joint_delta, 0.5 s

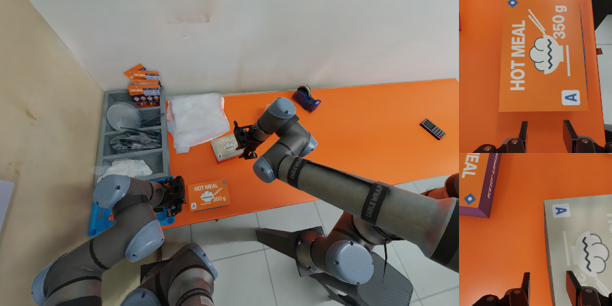R joints -57 -101 -121 -40 107 -64, 456 -70 97, -4 32 -95, 99 14 0, 41. L joints -65 -67 -146 -66 72 116, 294 202 96, 0 -34 -94, -100 -1 0, 40. Camera 190 88 777, 37 -15 -92, -18 -98 9

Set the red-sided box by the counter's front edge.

R371413616419532323499 L500500500499500500501
